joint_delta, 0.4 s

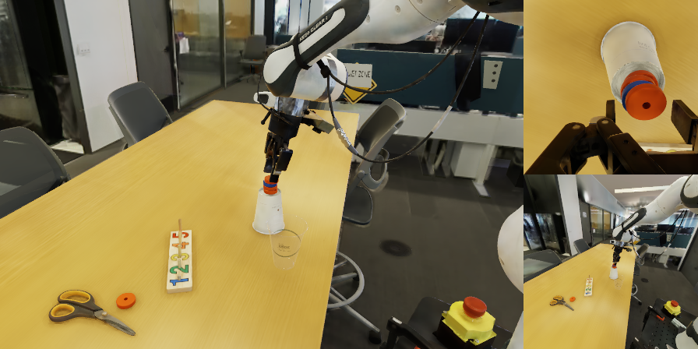R joints -40 22 22 -108 5 133 -78, 619 -177 159, 12 17 -98, -82 57 0, 55. Camera 90 485 555, 58 -69 -43, -75 -66 3

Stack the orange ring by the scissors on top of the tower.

R514477503497500483524501
